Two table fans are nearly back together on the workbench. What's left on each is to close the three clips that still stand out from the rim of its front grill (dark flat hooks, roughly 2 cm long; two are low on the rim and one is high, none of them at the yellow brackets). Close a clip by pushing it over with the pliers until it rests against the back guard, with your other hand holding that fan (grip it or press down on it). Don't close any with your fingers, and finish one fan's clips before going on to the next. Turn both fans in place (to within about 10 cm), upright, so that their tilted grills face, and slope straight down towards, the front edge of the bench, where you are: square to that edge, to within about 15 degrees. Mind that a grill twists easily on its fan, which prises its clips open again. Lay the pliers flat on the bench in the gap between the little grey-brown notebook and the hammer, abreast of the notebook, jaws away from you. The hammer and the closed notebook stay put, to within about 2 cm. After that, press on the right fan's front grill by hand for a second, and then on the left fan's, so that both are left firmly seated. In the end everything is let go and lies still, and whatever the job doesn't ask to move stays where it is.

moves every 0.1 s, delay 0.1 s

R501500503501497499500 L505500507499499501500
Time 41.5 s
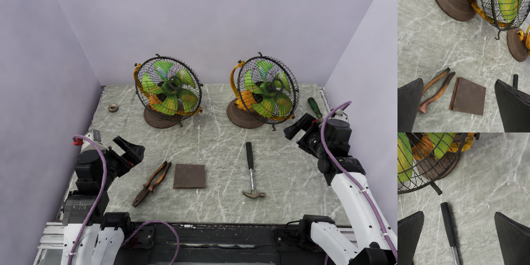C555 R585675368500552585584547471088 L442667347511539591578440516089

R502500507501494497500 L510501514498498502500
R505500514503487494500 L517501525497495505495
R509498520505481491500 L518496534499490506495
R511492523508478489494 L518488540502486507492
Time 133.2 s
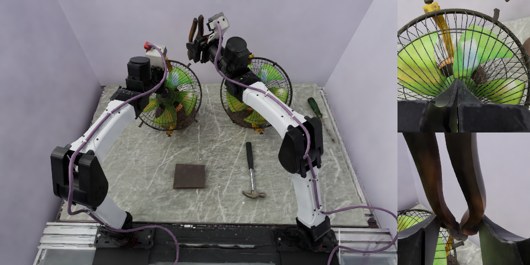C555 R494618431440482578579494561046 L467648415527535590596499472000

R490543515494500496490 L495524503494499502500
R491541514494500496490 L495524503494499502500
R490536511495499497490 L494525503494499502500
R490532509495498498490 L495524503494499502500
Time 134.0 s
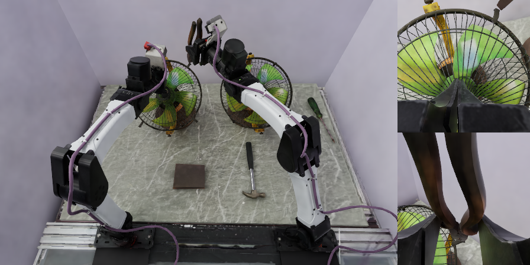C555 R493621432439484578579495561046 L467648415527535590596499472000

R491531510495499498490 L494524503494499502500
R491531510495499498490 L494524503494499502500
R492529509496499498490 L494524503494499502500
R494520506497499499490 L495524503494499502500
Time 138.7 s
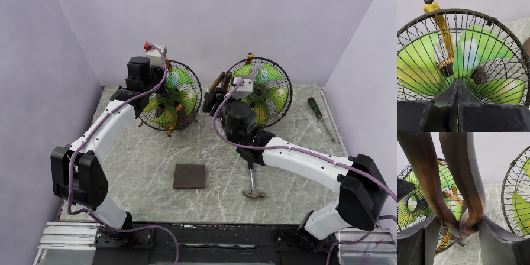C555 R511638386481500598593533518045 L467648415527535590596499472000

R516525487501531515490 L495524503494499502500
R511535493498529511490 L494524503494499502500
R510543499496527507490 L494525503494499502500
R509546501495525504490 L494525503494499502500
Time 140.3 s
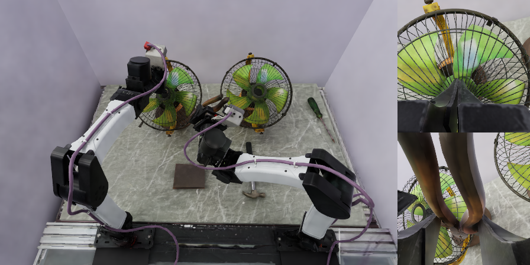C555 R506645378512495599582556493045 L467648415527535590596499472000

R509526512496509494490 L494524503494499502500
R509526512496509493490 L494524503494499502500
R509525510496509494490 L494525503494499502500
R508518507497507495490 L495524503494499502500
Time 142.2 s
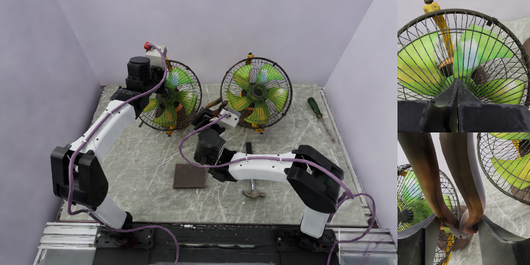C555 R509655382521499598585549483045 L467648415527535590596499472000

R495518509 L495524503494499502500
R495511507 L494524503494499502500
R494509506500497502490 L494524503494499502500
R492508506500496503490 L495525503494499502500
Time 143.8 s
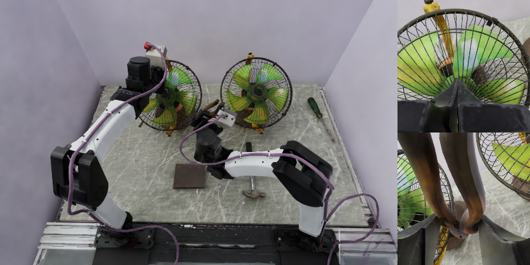C555 R507663387518500598586548484045 L467648415527535590596499472000

R495498502501498503490 L494525503494499502500
R496497502501498503490 L494524503494499502500
R497497501 L494524503494499502500
R497497501 L494525503494499502500
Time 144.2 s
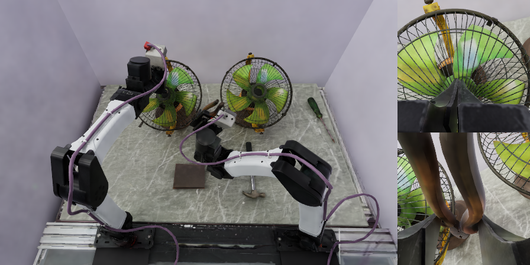C555 R506664388517500599586550485045 L467648415527535590596499472000

R497497500 L495525503494499502500
R497497500 L495525503494499502500
R497497500 L494524503494499502500
R497497500 L495524503494499502500
R497497500 L495524503494499502500
R497497500 L494524503494499502500
R497497500 L494525503494499502500
R504496493 L495525503494499502500
R511496487 L495525503494499502500
R517492474502497499490 L495525503493500502500
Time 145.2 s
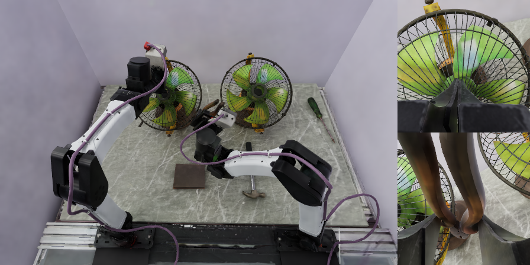C555 R507664388517500599585550485045 L467648415527535590596499472000

R524488462504495497490 L495525503493500502500
R525486463503497495490 L495524503493500502500
R518486467506494491490 L495525503493500502500
R511493474508491486490 L495525503493500502500
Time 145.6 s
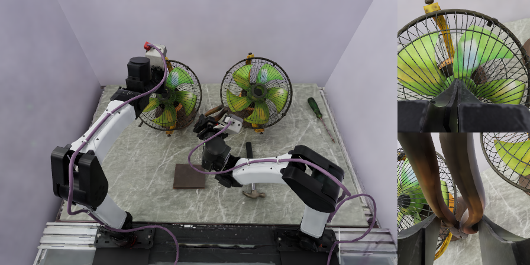C555 R508661381508497600585553495045 L467648415527535590596499472000

R503505474508488480490 L495524503493500502500
R494511472508485476490 L495524502493500502500
R481511472508484478490 L495525503493500502500
R473512472508483480490 L495524503493500502500
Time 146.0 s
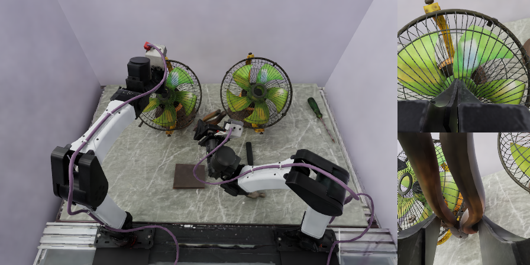C555 R505660375493489599589544511045 L467648415527535590596499472000

R476514477506487483490 L495525502493500502500
R473524481504489483490 L495525502493500502500
R470530484502490483490 L495525503493500502500
R466529486502491484490 L495525503493500502500
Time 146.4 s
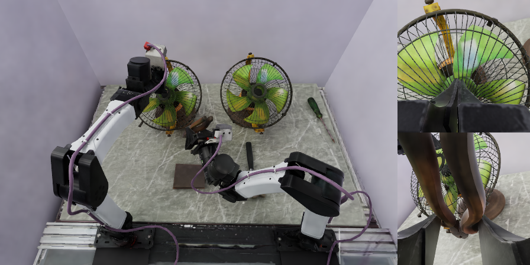C555 R494661369474484595589535530045 L467648415527535590596499472000

R475520489502494487490 L495525503493500502500
R474516490502495488490 L495525503493500502500
R473517491502495488490 L495525503493500502500
R467521491502495487490 L495524502493500502500
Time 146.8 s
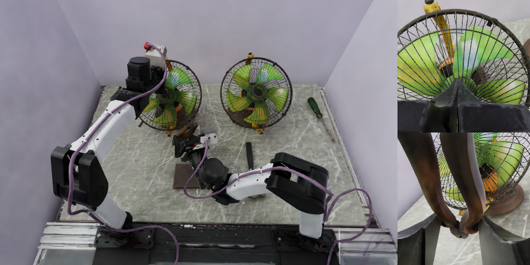C555 R482665366462485591586531541045 L467648415527535590596499472000

R476523492502497487490 L495524503493500502500
R474525491502497486490 L495525503493500502500
R473523492503497486490 L495525503493500502500
R466520494504497487490 L495524503493500502500
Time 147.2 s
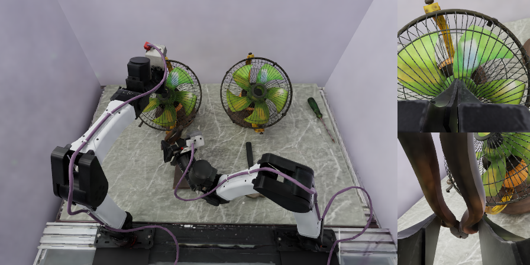C555 R471668363454486587583527549045 L467648415527535590596499472000

R476517495504498488490 L495525503493500502500
R475518494505498487490 L495524503493500502500
R473518495506498486490 L495525503493500502500
R465516496508498486490 L495525502493500502500
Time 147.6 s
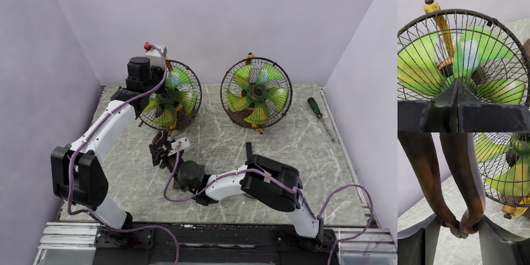C555 R459671362446486583580522555045 L467648415527535590596499472000

R475515496507499487490 L495524502493500502500
R475514495510498484490 L495525503493500502500
R473512496513498482490 L495524503493500502500
R473507499514499483490 L495524503493500502500
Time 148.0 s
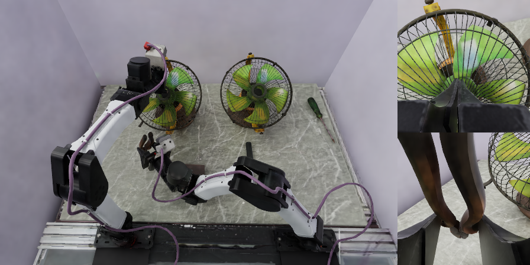C555 R448673361440485578577514562045 L467648415527535590596499472000

R473504499518499481490 L495524503493500502500
R476503499521499478490 L495524503493500502500
R478499500524500476490 L495524503493500502500
R482496501525500476490 L495525503493500502500
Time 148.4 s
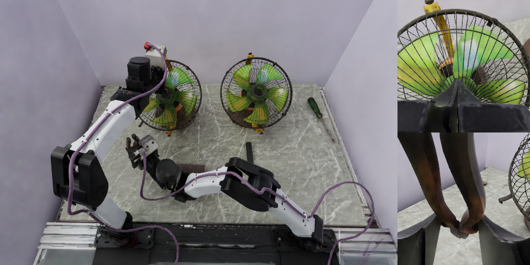C555 R437672361433482572573497568045 L467648415527535590596499472000

R488493503526502475490 L495524503493500502500
R491491505527502475490 L495524503493500502500
R495490507527503475490 L495525503493500502500
R497489507527504475490 L495524503493500502500
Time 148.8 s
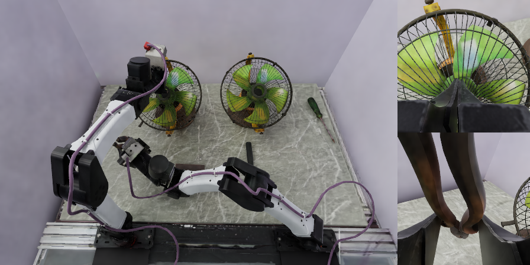C555 R430668361425481564566471569045 L467648415527535590596499472000

R499490508527504475490 L495525503493500502500
R501488511527505475490 L495524503493500502500
R505485515527506476490 L495525503493500502500
R508482519527506478490 L495524503493500502500
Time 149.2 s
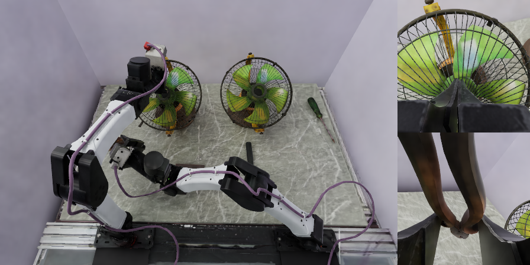C555 R426666359419484556554445563045 L467648415527535590596499472000

R513484521522507483490 L495524502493500502500
R515484521517507489490 L495524502493500502500
R517483520512508494490 L495524503493500502500
R517481518510508497490 L495524503493500502500
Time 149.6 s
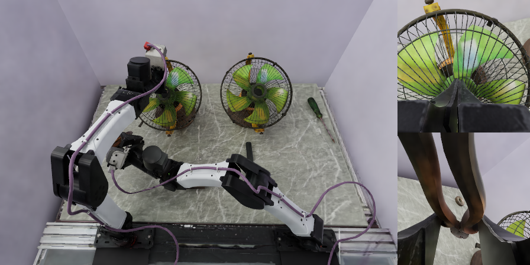C555 R426667363416490553543429555045 L467648415527535590596499472000

R518482517509508498490 L495524503493500502500
R517482515508508498490 L495524503493500502500
R517482514508508499490 L495525503493500502500
R516482512507508499490 L495525502493500502500
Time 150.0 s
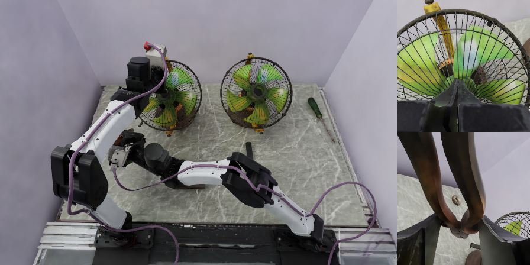C555 R427667365415490552542427554045 L467648415527535590596499472000

R516482511507508499490 L495524503493500502500
R516483510507508499490 L495525503493500502500
R516483510507508499490 L495524503493500502500
R515483509506508500490 L495525503493500502500
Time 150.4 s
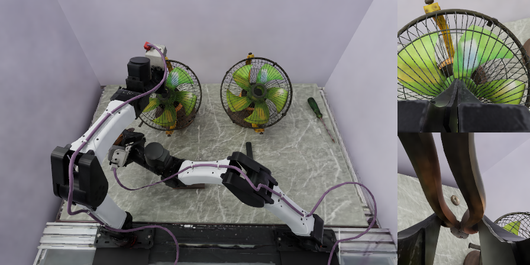C555 R427667365415490552541425553045 L467648415527535590596499472000

R513481509505507501490 L495525502493500502500
R511478507504506503490 L495525503493500502500
R507479505502504504490 L495525503493500502500
R504486502501502503490 L495525503493500502500
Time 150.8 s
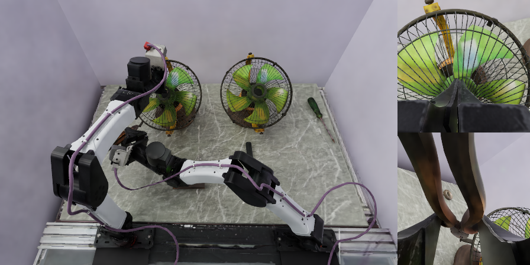C555 R430665367418490556542422547045 L467648415527535590596499472000

R500496499 L495525503493500502500
R498506498 L495524503493500502500
R497511498 L495524503493500502500
R497511498 L495525503493500502500
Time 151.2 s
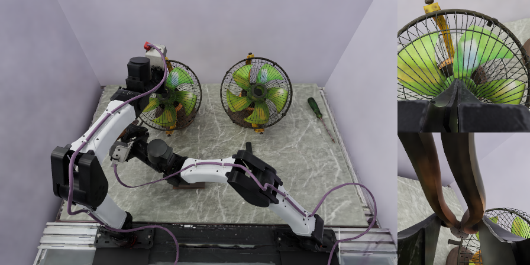C555 R431660368419486557545423545045 L467648415527535590596499472000

R497511498 L495525503493500502500
R497511498 L495525503493500502500
R497510498 L495524503493500502500
R497510498 L495525502493500502500
R497510498 L495524503493500502500
R497510498 L495524502493500502500
R497509498 L495525503493500502500
R497510499 L495525503493500502500
R498509499 L495525503493500502500
R498509500 L495524502493500502500
R498509500 L495525503493500502500
R498508500 L495525503493500502500
R498507500 L495525503493500502500
R499505500 L495524503493500502500
L495524503493500502500
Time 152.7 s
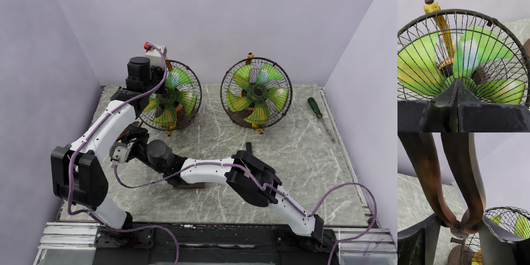C555 R431662368419488557544423546045 L467648415527535590596499472000

R500498499 L495524502493500502500
R500496499 L495524503493500502500
R500496499 L495525503493500502500
R499499501500499501490 L495524503493500502500
R498502502500498501490 L495524503493500502500
R498508502500498500490 L495524503493500502500
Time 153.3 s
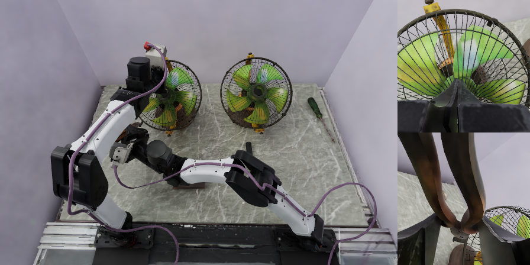C555 R431663368419488557543423546045 L467648415527535590596499472000

R498513502500499499490 L495525502493500502500
R499515504500501498490 L495524503493500502500
R500512505 L495524503493500502500
R501508505 L495525503493500502500
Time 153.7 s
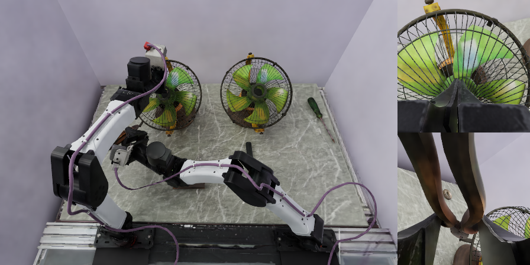C555 R430667367417491556541422548045 L467648415527535590596499472000

R501506504500501500490 L495524503493500502500
R501505504 L495525502493500502500
R501506505500501500490 L495524503493500502500
R501508505 L495524503493500502500
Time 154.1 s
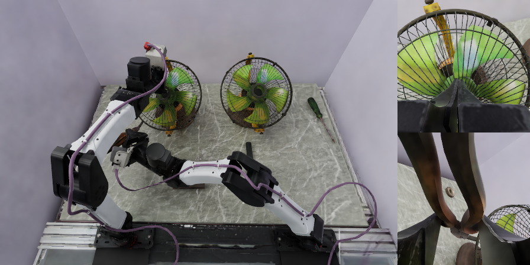C555 R430670367417492556540422548045 L467648415527535590596499472000

R501506505 L495524503493500502500
R502503505 L495525503493500502500
R502499505 L495524502493500502500
R503496505 L495525503493500502500
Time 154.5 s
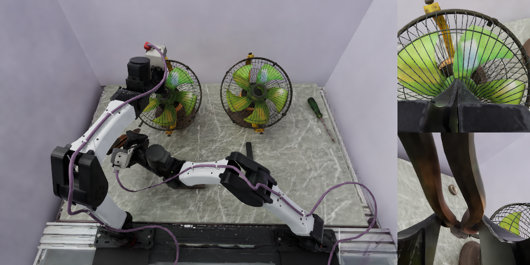C555 R429673367417494556539422549045 L467648415527535590596499472000

R502496505 L495524503493500502500
R502496505 L495524503493500502500
R502496504 L495524503493500502500
R502496504 L495525503493500502500
R502497503 L495525503493500502500
R501499502 L495525503493500502500
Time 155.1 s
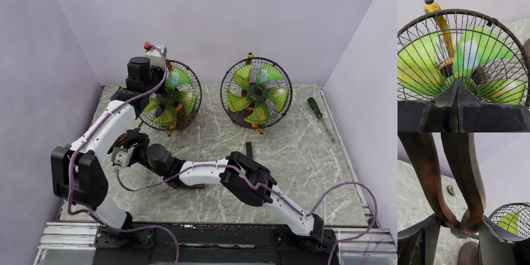C555 R430672368418492556540422548045 L467648415527535590596499472000

L495525503493500502500
L495525503493500502500
R501503503 L495524503493500502500
R501506506500499499490 L495525502493500502500
R502507510 L495524502493500502500
R504507513 L495525503493500502500
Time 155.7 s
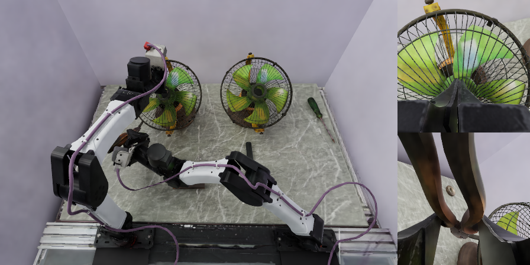C555 R430672369417492556540422548045 L467648415527535590596499472000

R505503515500501499490 L495525503493500502500
R506499514 L495525503493500502500
R506495513 L495525502493500502500
R507494514501503501490 L495525502493500502500
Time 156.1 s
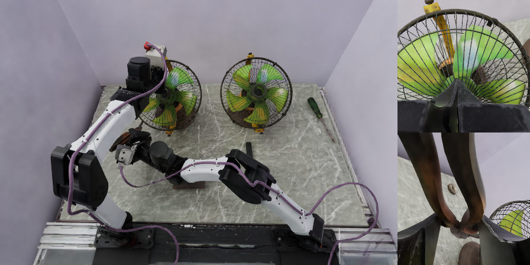C555 R430675371416493555539423550045 L467648415527535590596499472000

R508493515501504500490 L495525502493500502500
R509493517502504500490 L495524503493500502500
R510492519502505500490 L495525503493500502500
R510492518502505500490 L495525503493500502500
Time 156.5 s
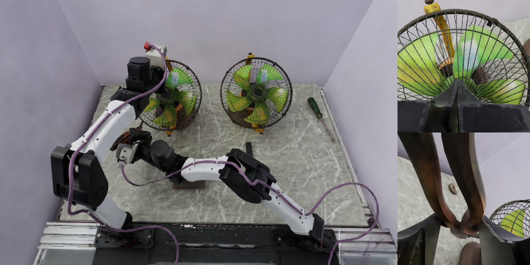C555 R431675372416493554539423551045 L467648415527535590596499472000

R509491517503505500490 L495524502493500502500
R508489515503505501490 L495525503493500502500
R507488512503504501490 L495525502493500502500
R506488509503504501490 L495525502493500502500
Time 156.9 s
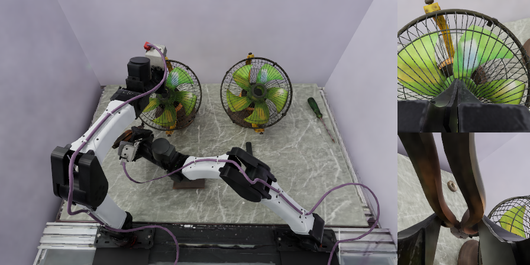C555 R432676375417494555539424551045 L467648415527535590596499472000

R504488506503503501490 L495525503493500502500
R502489503503502501490 L495525503493500502500
R501490501 L495525503493500502500
R500490500 L495525502493500502500
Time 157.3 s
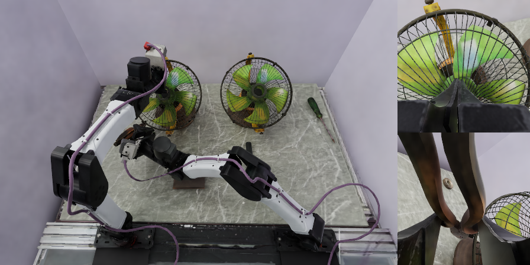C555 R433676377418494557540423549045 L467648415527535590596499472000

R500490500 L495525502493500502500
R496493492 L495524503493500502500
R493495485 L495524503493500502500
R498497471502496501490 L495525502493500502500
R506498462501492501490 L495524502493500502500
R509501461500489501490 L495524502493500502500
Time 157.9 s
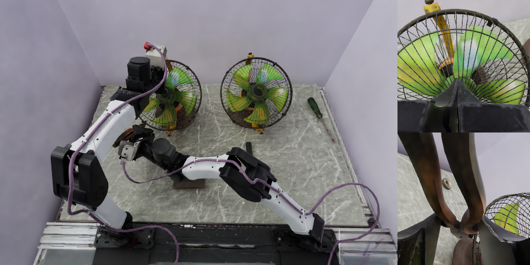C555 R433676375418493557540422547045 L467648415527535590596499472000

R515497458499486499490 L495524502493500502500
R519484456500484501490 L495523502493500502500
R524476452500482502490 L495523502493500502500
R516471460501484505490 L495523502493500502500
